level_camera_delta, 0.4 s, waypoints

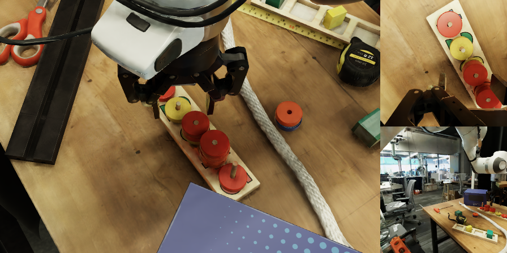R -7 497 290, -1 100 -2, 100 2 10, 57. Camera 571, 0 88 47, 100 0 0

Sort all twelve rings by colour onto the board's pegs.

R534496464503500498500
